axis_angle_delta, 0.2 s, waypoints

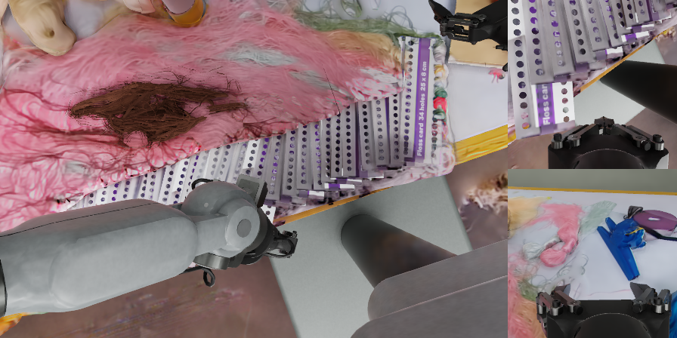R 416 -218 169, 81 10 -58, 13 -99 2, 89. L 106 181 86, -28 -21 -94, -50 -80 33, 0. Camera 211 134 872, 6 8 -100, -33 -94 -9

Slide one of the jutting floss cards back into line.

left position: 0.0 6.0 0.1; rotation: 0.71 0.36 0.61 0.5
